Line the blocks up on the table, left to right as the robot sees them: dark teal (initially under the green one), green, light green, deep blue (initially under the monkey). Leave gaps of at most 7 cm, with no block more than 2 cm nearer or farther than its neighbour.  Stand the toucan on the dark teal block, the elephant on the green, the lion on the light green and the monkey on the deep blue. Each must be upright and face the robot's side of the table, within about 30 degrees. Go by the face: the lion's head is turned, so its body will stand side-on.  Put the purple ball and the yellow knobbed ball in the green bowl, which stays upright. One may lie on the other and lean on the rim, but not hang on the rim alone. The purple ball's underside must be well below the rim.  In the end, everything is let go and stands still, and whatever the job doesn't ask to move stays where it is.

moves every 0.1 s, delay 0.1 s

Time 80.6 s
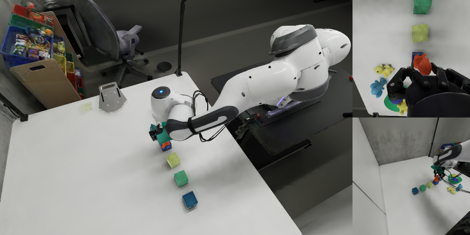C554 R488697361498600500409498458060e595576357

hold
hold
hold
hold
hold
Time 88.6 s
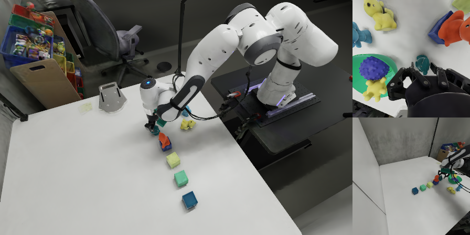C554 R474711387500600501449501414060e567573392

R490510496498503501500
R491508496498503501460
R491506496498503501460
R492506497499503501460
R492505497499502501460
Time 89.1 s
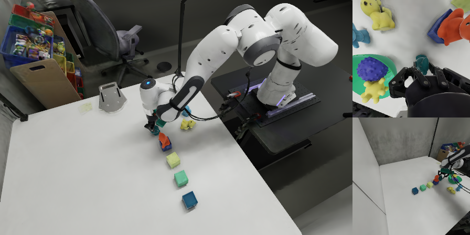C554 R474711387500600500448500415043e567574393

R493493497499502500462
R494482497499502500471
R496457494499501500474
R500434492499500500474
R510415483500497499474
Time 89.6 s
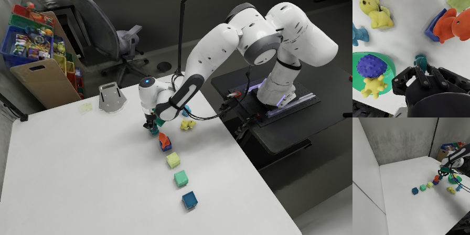C554 R471707386498600499448498415026e568571393

R521406475501494498490
R533411462501490497490
R542419453502487497490
R548436444502483497490
R551449439503481498490
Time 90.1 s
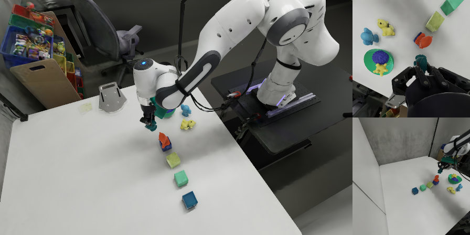C554 R474676371497600497458496409026e579553390

R553465434503479498490
R553475431503477498490
R551486428503476498490
R549492428503475499490
R547498428503475499490
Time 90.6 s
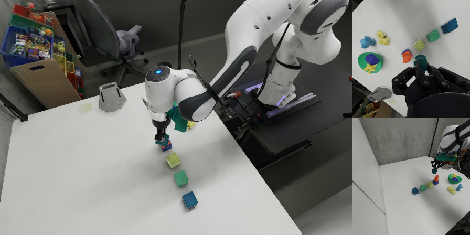C554 R491664342498600498484497401026e590544385

R545502429502475499490
R542509429502475499490
R538514428502475500490
R532527429503476501490
R528539429503477501490
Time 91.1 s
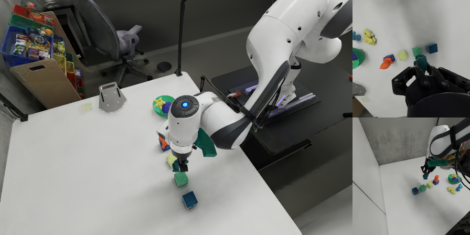C554 R511666313500600497516498401026e596545377

R520556437503480501490
R513568445502482501490
R503571461502487502490
R496569474502491502490
R491554485502495502490
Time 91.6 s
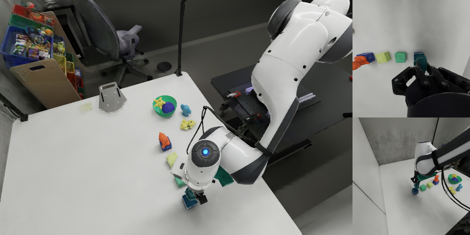C554 R523684292501600499537499407026e595558367

R489540490501497502490
R489523492501498502490
R490511493
R491504495
R493502496
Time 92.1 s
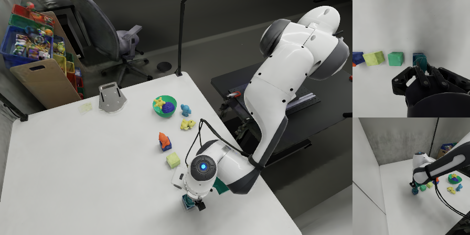C554 R522696290500600499539499408026e592568362

R494503498
R494504499
R495504499
R496504500
R498502501
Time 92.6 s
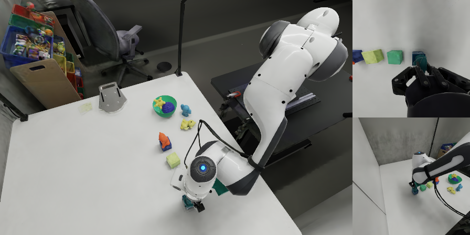C554 R520697289499600499540500408026e592569362

hold
hold
R501498501
hold
hold
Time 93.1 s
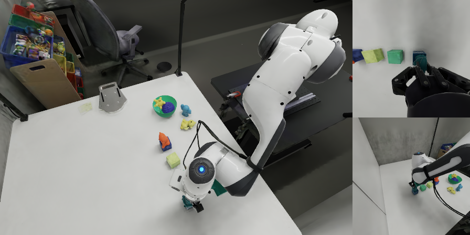C554 R520697289499600500540500409026e592570362

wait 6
R501500502504500498490
R501501503508499496490
R499504501507499496490
R496509497505500498490
R495512495
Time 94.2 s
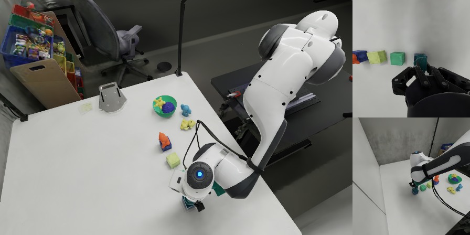C554 R521696291503600506542505409026e592571361

R495512496
R495509496
R496506496
R496506496500501501529
R497506496500501501529
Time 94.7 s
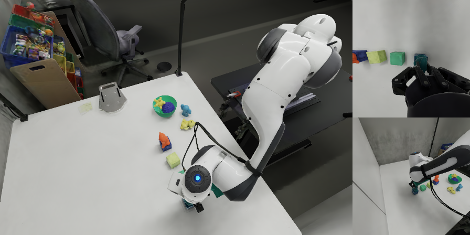C554 R521698291504600508542506410026e591573360

R497506496500501501529
R498505497500501501520
R498502498500501501511
R499499498
R499497499
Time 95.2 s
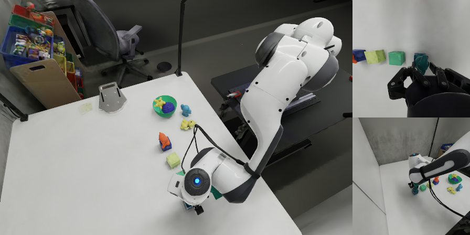C554 R520700290503600509542506410055e591576360

R500497500
R501498501
R501498502
R501498502
R501498502
R501498502
R501498501
R501498501
R501488500
R501477500
R501465499
R502456500
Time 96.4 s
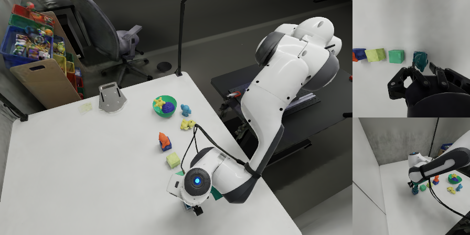C554 R519697289502600508542506409054e591575360

R506458511504496498500
R508463521507491497500
R512477541513481496500
R514487556517472495500
R516499571522463493509
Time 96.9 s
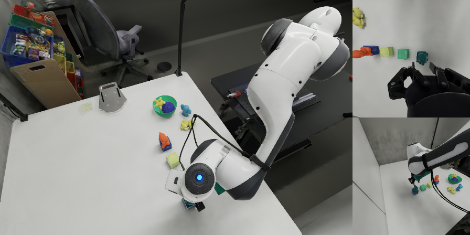C554 R519684294501599515550513414054e593567362

R518506580525457492509
R519511585527454491514
R520514587527453491507
R521515587528453490512
R520516586527452490507
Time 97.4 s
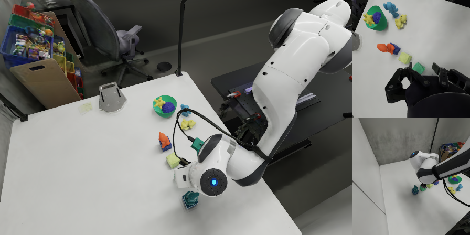C554 R522688323491588547585531458072e597561363

R520518585526452490512
R520519585526453490507
R520520585526453489508
R519521584527453489500
R518522581526455489500
